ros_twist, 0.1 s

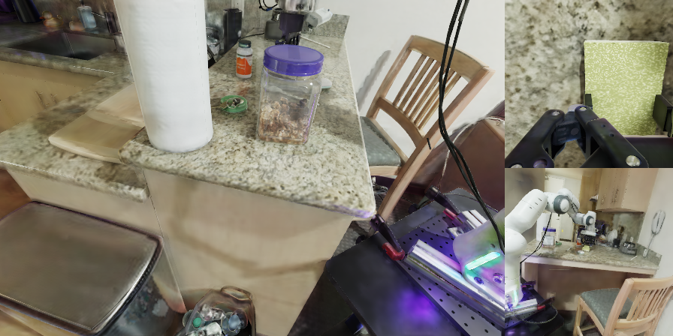R 721 98 24, 1 0 -100, -51 86 -1, 58. Camera 28 613 311, 64 -39 -66, -47 -88 6

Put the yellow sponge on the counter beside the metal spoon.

twist: {linear: {x: -0.012, y: -0.010, z: 0.008}, angular: {x: -0.04, y: -0.01, z: 0.04}}
gripper: {position: 0.087}
